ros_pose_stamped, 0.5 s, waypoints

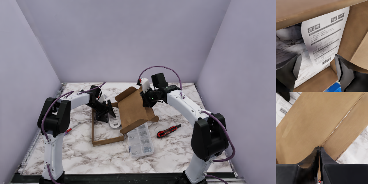R 396 -107 181, 43 55 -72, 78 -63 -2, 0. L 403 117 32, 9 -55 -83, 18 -81 56, 64. Camera -126 -44 816, 70 -3 -71, -2 -100 2
right_pose: {position: {x: 0.3964, y: -0.1067, z: 0.1811}, orientation: {x: -0.838, y: -0.396, z: -0.334, w: 0.170}}
right_gripper: {position: 0.0000}
left_pose: {position: {x: 0.4032, y: 0.1167, z: 0.0319}, orientation: {x: 0.951, y: 0.101, z: 0.019, w: 0.293}}
left_gripper: {position: 0.0637}

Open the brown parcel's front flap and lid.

right_pose: {position: {x: 0.4003, y: -0.1127, z: 0.1718}, orientation: {x: -0.822, y: -0.409, z: -0.351, w: 0.183}}
left_pose: {position: {x: 0.4040, y: 0.1165, z: 0.0269}, orientation: {x: 0.952, y: 0.099, z: 0.017, w: 0.288}}
